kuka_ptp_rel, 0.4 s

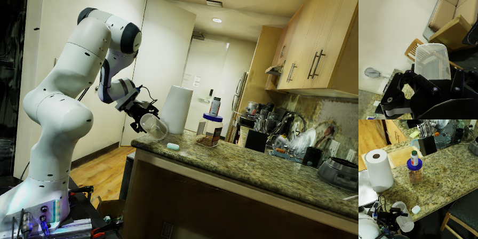R joints 11 19 29 -119 -54 63 28, 411 53 106, -7 -98 -16, -53 17 -83, 82. Camera -206 -666 345, 72 66 -19, 69 -69 22

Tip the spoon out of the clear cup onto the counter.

PTP_REL {A1 0.01, A2 -8.19, A3 -0.08, A4 -9.74, A5 3.34, A6 3.84, A7 0.96}
GRIP(41.0)
